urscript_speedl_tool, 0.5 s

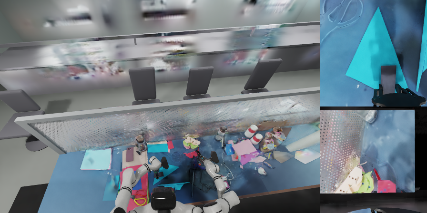R 326 1313 544, -10 77 63, 26 63 -73, 65. L -62 1355 378, 1 100 0, 23 0 -97, 38. Camera 1375, -2 74 67, 100 3 0

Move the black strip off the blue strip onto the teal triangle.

speedl(in_tool([0.000, 0.000, 0.000, 0.00, 0.00, 0.00]), a=5) # right
rq_move(0) # right
speedl(in_tool([-0.001, 0.003, 0.001, 0.00, 0.00, 0.00]), a=5) # left
rq_move(127) # left
